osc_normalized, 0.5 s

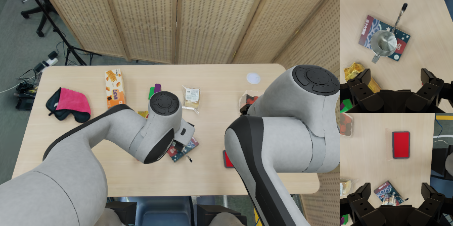R 324 -244 305, -2 -2 -100, -100 -3 2, 85. L 341 1 169, -1 0 -100, -89 45 1, 85. Camera 163 -15 879, 37 1 -93, 3 -100 0

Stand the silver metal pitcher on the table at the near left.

[0.000, 0.000, 0.000, 0.000, 0.000, 0.000, -1.00, 0.005, -0.132, -0.071, 0.001, 0.001, -0.057, -1.00]
